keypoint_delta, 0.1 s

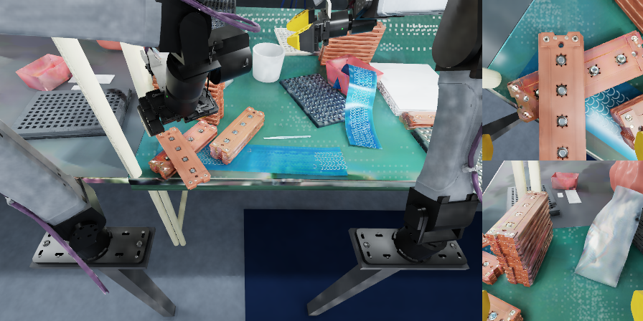R 138 262 654, -96 24 11, 12 1 99, 80. L -120 334 387, -29 87 41, 83 2 55, 81. Camera 498, 2 77 64, 100 -3 0

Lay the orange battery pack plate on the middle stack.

R500502501500502504499503495 L504510498509499506501504499
